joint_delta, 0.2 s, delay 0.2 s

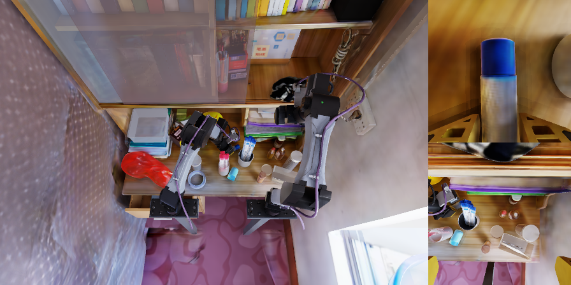R joints -13 77 97 -84 -6 -12, 271 -255 478, 45 0 -89, 1 -100 0, 93. L joints -26 145 76 -9 25 28, 357 -42 22, 0 -47 -88, -84 -48 26, 27. Camera -195 22 1166, 46 2 -89, 1 -100 -1

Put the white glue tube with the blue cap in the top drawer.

L581315371442525620494
